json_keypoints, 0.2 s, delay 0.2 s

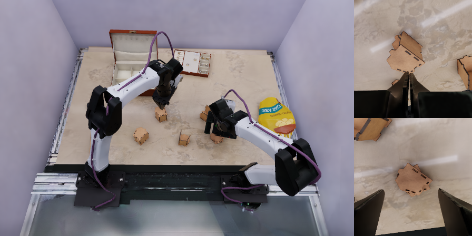R 219 -198 53, 44 -6 -90, -15 -99 -1, 82. L 318 58 102, 16 -6 -98, -45 -89 -2, 2. Camera -193 -7 960, 47 0 -88, 3 -100 2
{"right": {"points": [167.2, -191.4, 160.8, 227.4, -147.6, 53.7, 211.6, -248.5, 52.3]}, "left": {"points": [298.5, 65.8, 220.0, 313.0, 48.5, 101.7, 322.8, 67.9, 102.0]}}

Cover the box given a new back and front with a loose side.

{"right": {"points": [167.6, -190.6, 154.7, 230.6, -150.4, 47.8, 212.7, -251.3, 48.4]}, "left": {"points": [297.8, 66.5, 222.1, 312.9, 48.7, 103.9, 322.6, 67.9, 104.2]}}
